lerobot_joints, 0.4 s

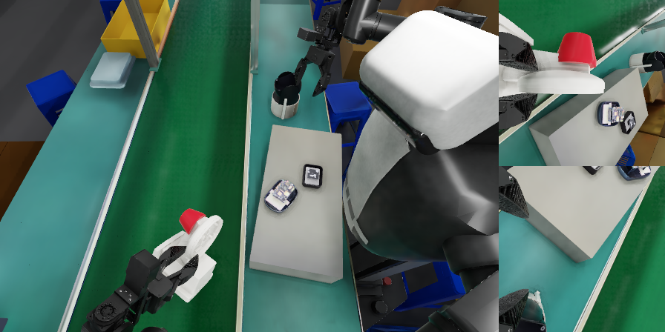R joints 67 -32 -68 -124 -14 35 80, 126 -518 223, 28 36 -89, 55 -82 -17, 92. L joints -68 34 -74 -53 30 -19 -90, 470 100 234, -39 -66 -64, -85 53 -4, 28. Camera 311 245 922, 2 -52 -85, -100 -3 0
{"right_j1.pos": 66.6, "right_j2.pos": -32.3, "right_j3.pos": -67.9, "right_j4.pos": -123.7, "right_j5.pos": -13.8, "right_j6.pos": 34.6, "right_j7.pos": 80.2, "right_grip.pos": 100, "left_j1.pos": -67.6, "left_j2.pos": 34.2, "left_j3.pos": -74.3, "left_j4.pos": -53.5, "left_j5.pos": 29.6, "left_j6.pos": -19.0, "left_j7.pos": -89.5, "left_grip.pos": 30}

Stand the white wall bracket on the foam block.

{"right_j1.pos": 64.8, "right_j2.pos": -34.7, "right_j3.pos": -70.7, "right_j4.pos": -117.8, "right_j5.pos": -13.9, "right_j6.pos": 37.9, "right_j7.pos": 79.5, "right_grip.pos": 100, "left_j1.pos": -64.7, "left_j2.pos": 44.1, "left_j3.pos": -71.8, "left_j4.pos": -68.0, "left_j5.pos": 35.7, "left_j6.pos": -18.5, "left_j7.pos": -87.8, "left_grip.pos": 0}
